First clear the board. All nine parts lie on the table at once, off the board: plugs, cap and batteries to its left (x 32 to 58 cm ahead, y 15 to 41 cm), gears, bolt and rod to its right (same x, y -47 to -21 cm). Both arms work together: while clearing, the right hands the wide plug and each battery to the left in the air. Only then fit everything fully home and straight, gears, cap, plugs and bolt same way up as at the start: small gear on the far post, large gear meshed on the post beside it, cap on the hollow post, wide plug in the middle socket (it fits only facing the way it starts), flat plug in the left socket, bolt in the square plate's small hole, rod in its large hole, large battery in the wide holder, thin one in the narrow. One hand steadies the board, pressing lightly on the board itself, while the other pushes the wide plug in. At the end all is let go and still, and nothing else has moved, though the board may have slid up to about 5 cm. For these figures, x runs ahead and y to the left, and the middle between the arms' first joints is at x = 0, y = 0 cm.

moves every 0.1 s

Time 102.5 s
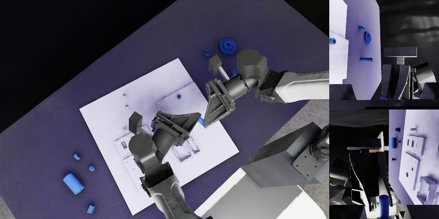C573 R526685298415516450512599511011 L522685305553517583513402512020

L499506505499498500471
R501502499 L501503503500499500488
R501502499 L501502503500499500489
R501501498 L501502503500499500489
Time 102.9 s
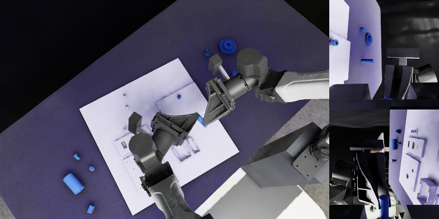C573 R526685298415516450512599512011 L522686305552517584512402512012

R501501498 L501502502
R501501498 L501501501
R501501497
R501500497
R501500497
R501500497
R501500497
R501500497
R501500497
R501500497
R501500497500499499530
